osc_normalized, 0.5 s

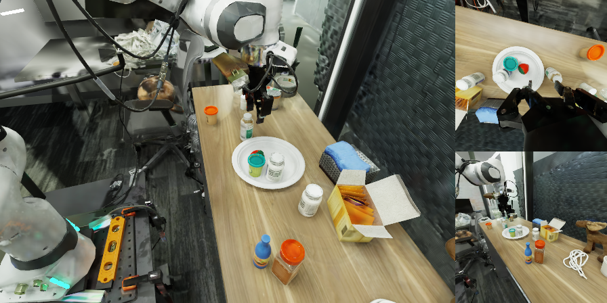R 570 182 133, 2 0 -100, -11 99 0, 58. Camera 341 -361 549, 19 69 -69, 97 -26 0

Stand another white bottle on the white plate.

[-0.022, 0.165, -0.022, -0.005, -0.004, -0.006, -0.41]
